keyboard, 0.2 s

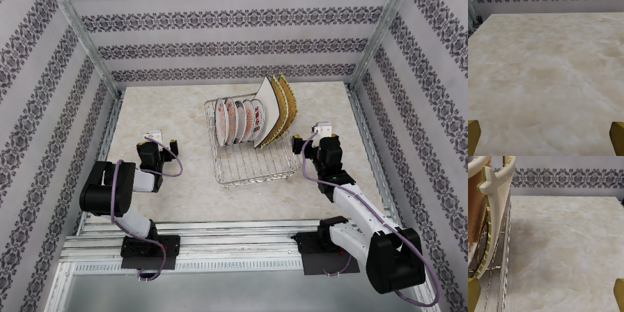R 261 758 529, -1 34 94, 100 -2 2, 93. L -320 859 575, -14 38 91, 99 6 13, 93. Camera 939, -2 86 51, 100 2 0

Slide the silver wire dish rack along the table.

R> a31 f3 s27 k9 q2 x7
